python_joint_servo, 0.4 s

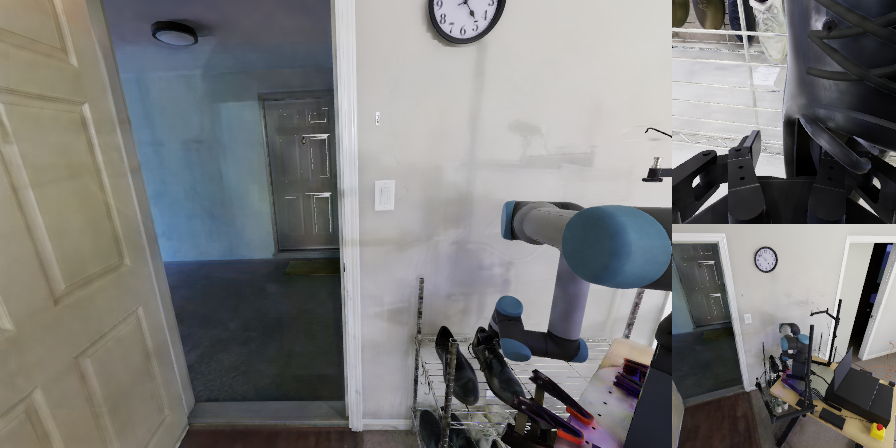R joints -234 10 84 -211 -91 -197, 460 -404 -268, 26 -39 -88, 62 77 -15, 45. Camera 77 637 519, 78 -56 -27, -59 -81 -4
arm.servo_j([-4.078, 0.174, 1.461, -3.688, -1.590, -3.437])
arm.gripper.move(0.045)

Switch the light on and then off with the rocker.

arm.servo_j([-4.075, 0.074, 1.598, -3.729, -1.593, -3.434])
